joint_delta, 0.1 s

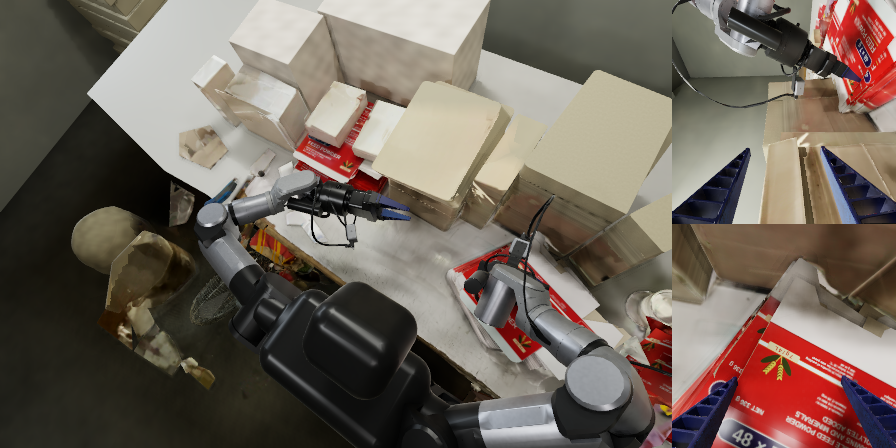R joints 57 -151 -56 -127 -63 52 -2, 417 -223 95, 51 -8 -86, 9 -98 15, 103. L joints -26 81 -31 -114 0 -39 109, 370 80 276, 21 -98 0, 0 0 -100, 71. Camera 117 -117 1176, 14 35 -92, 54 -81 -23

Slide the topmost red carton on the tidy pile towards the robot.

R498528511485510497488500 L500500500500500500500499
